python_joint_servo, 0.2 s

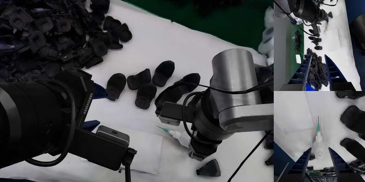R joints -79 -50 95 -112 106 -76 109, 256 -183 24, -8 -19 -98, 91 -42 0, 61. L joints -12 57 -6 -146 -108 -72 -29, 285 86 213, 28 -63 -72, -79 27 -55, 44. Camera 142 170 707, 32 -29 -90, -9 -96 27
right.servo_j([-1.372, -0.873, 1.651, -1.956, 1.851, -1.325, 1.895])
right.gripper.move(0.061)
left.servo_j([-0.202, 0.996, -0.112, -2.552, -1.890, -1.259, -0.507])
left.gripper.move(0.044)

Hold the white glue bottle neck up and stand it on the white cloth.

right.servo_j([-1.405, -0.867, 1.701, -1.953, 1.837, -1.286, 1.902])
right.gripper.move(0.062)
left.gripper.move(0.043)
